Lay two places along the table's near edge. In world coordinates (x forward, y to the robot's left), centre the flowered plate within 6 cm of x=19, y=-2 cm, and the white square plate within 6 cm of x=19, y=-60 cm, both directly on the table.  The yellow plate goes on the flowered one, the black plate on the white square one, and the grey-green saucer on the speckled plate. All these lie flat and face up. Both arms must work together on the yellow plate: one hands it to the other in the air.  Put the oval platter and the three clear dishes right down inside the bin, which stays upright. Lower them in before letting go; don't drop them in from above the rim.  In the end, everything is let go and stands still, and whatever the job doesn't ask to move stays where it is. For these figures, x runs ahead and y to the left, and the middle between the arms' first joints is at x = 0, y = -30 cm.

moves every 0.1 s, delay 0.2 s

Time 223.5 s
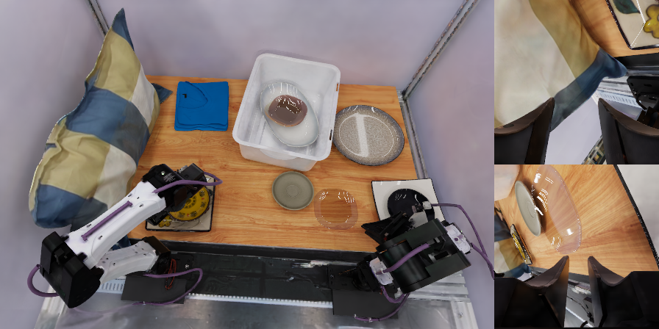C562 R591725319455563564551576461025 L422699323442576529554562444050

L499500498497503501500
L499499498498503501500
L499499498
hold
hold
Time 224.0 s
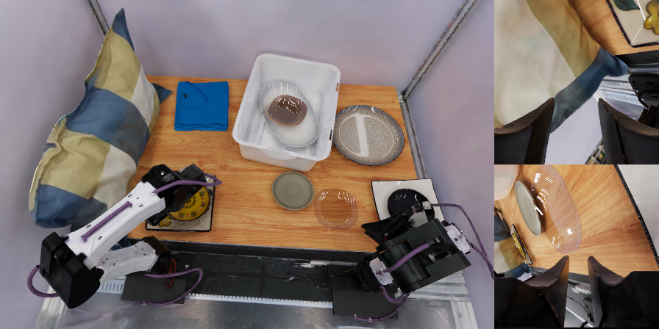C562 R591725319455563564551576461025 L422699322442576529552562441050

hold
hold
hold
R499502502
R498504503
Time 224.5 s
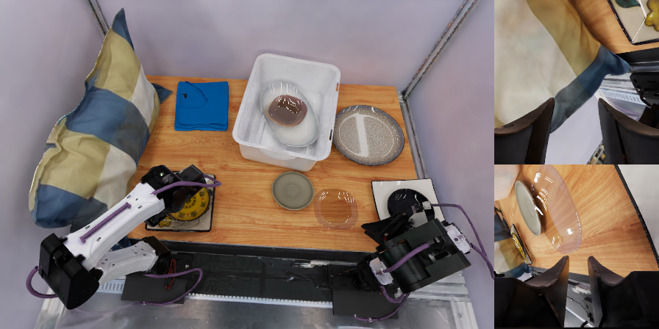C562 R591725319455563564551576461025 L422699322442576529551561440050

R495508505
R494510507501499499500
R493512509
R496511511503499498500
R498510513503500497500
R499509514503501497500
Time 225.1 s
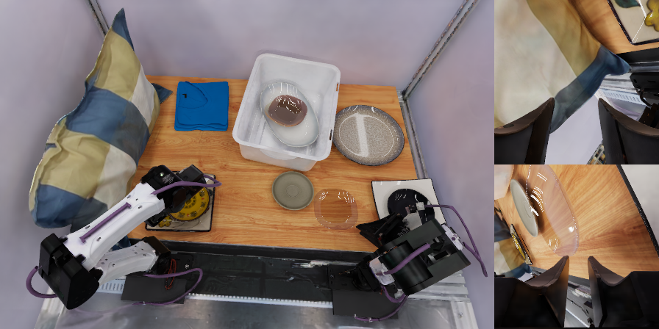C562 R588729319454563563549577459025 L422699322442576529551561440050

R498508514503501497500
R499507515503501497500
R499505516503501497500
R498503516503500497500
R497501515504501497500
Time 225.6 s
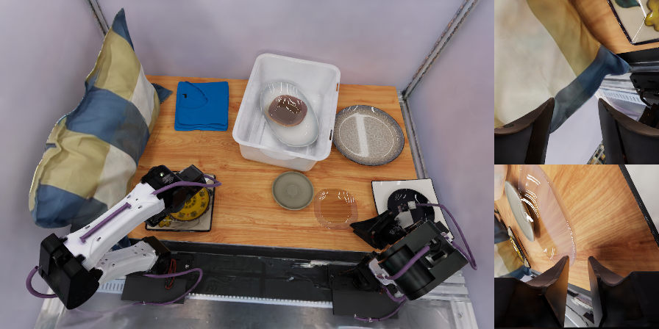C562 R585733322453563562549577459025 L422699322442576529551561440050

R498499514504501497500
R500498512504501497474
R502498510503501497474
R503498507503500498485
R506504503501499494493
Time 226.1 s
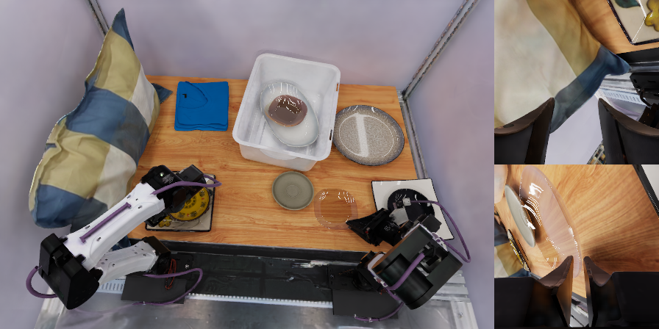C562 R583733325453561564548578460011 L422699322442576529551561440050

R507505502500499493494
R507506502500499493494
R507500501500499493494
R508494501500499493494
R508481499500499494494
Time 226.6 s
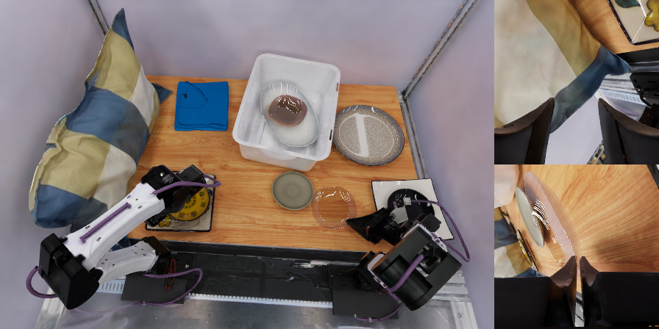C562 R582732326452559565545580460006 L422699322442576529551561440050

R509470498500499495494
R508464497499499496494
R504464494
R498475492497500503500
R494483493497500505500
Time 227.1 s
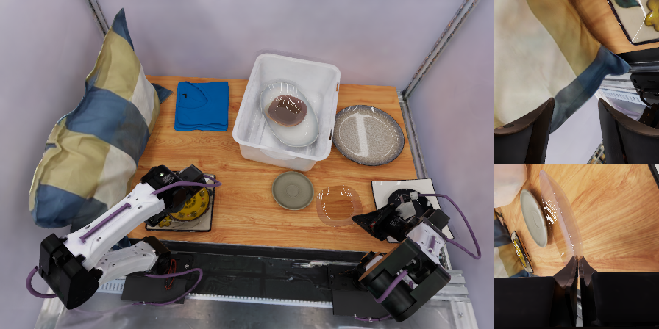C562 R585725327457562566553576463004 L422699322442576529551561440050

R493489495498500506497
R495490497499500505497
R497489499500500504497
R497489500501500504497
R498490501501500503497
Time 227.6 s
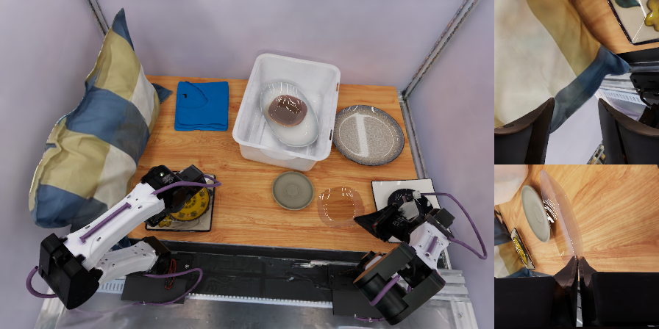C562 R585723325457564564553575461003 L422699322442576529551561440050

R498492502501500503497
R498494502502500503497
R498496502
R499497502
R499499501
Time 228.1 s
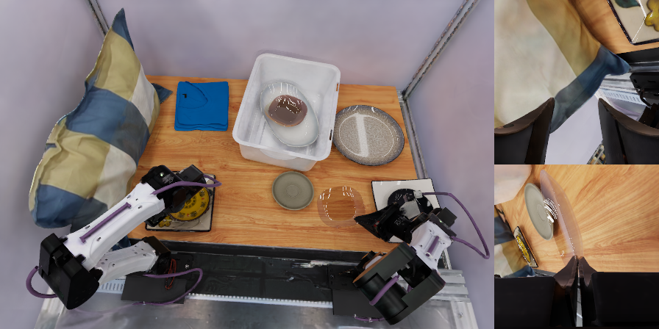C562 R585721325456564563552576460003 L422699322442576529551561440050

hold
hold
hold
hold
hold
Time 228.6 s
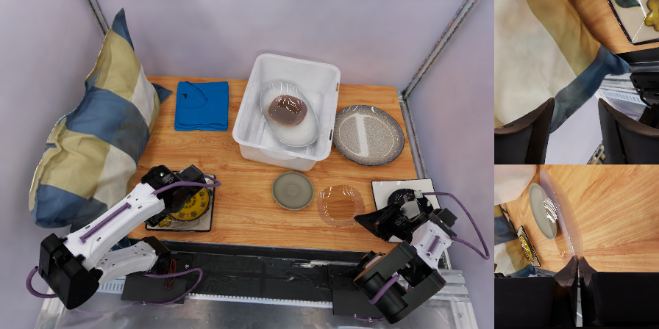C562 R584720325455562564551577462003 L422699322442576529551561440050

R500493501499501499497
R501486502
R501465506499503498497
R502448508499505498497
R500435509498507498497
R498432507496508499497
R494435507494509501497
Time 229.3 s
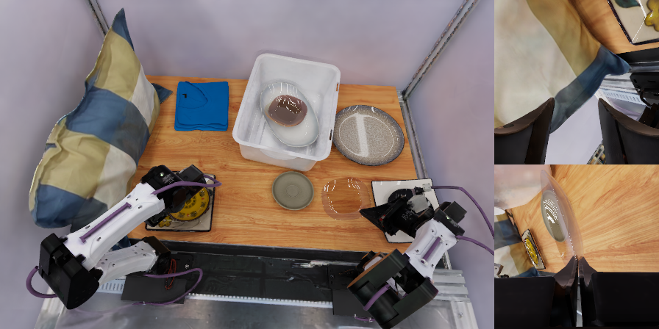C562 R587709328459561568553577464003 L422699322442576529551561440050

R494439508492511502497
R489450516492513501497
R485458523492516500497
R482474531493518499497
R486483540496522497497
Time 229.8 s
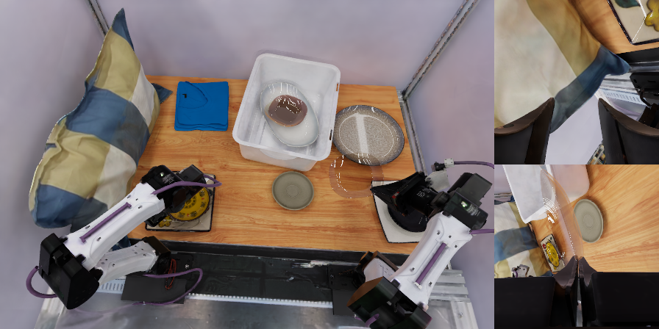C562 R583682334463561570553576461003 L422699322442576529551561440050

R495489544499524496497
R498492550502526495497
R499492555505527494497
R496491558507527494497
R492490560508526494497
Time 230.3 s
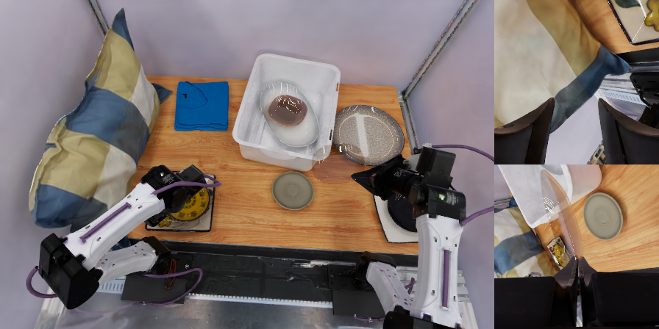C562 R571679342469569566549571449003 L422699322442576529551561440050

R493487562510527494497
R492484563512526494497
R499478551514523496497
R498477551515522497497
R495478551514522497497
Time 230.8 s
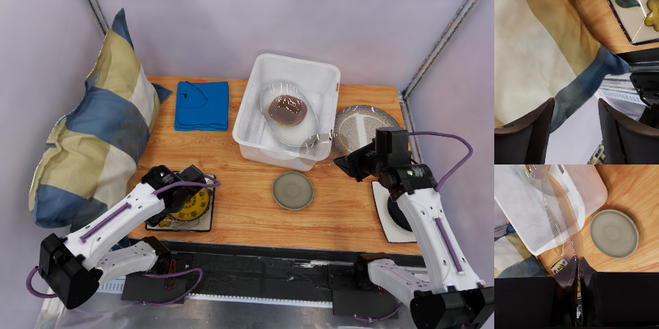C562 R562684357483575564545564438003 L422699322442576529551561440050

R487480556513522496497
R490480547513518497497
R492483546513519497497
R493484546514519497497
R486485552514520497497
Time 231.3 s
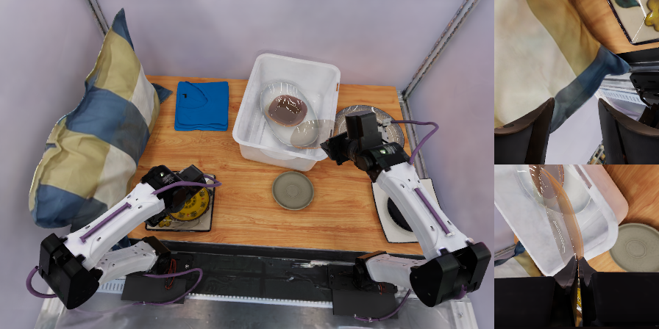C562 R556685370495575566540562433003 L422699322442576529551561440050

R488486543513516497497
R490490541513517498497
R492491541513518497497
R486494547514518497497
R489492540514515498497
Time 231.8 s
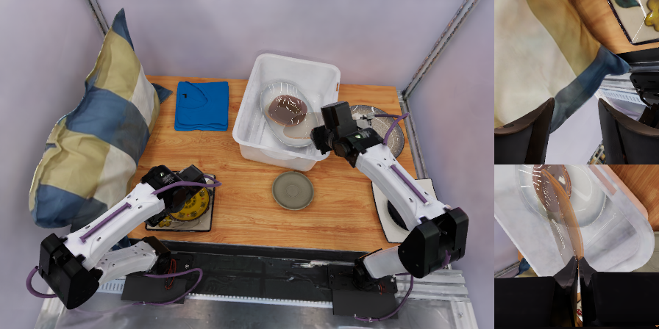C562 R550690381505575566535561429003 L422699322442576529551561440050

R490497537513515498497
R492498536514515498497
R487500542514515497497
R489498536514513497497
R489500535513513497497
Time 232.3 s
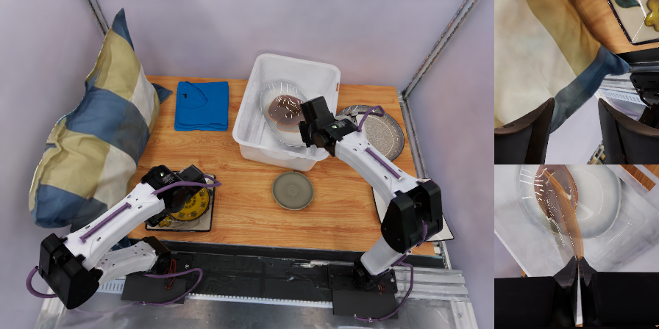C562 R543697391513574566530560426003 L422699322442576529551561440050

R490500535514514497497
R486501540514515497497
R490498533514513497497
R492503529513512497497
R495503526513512497497
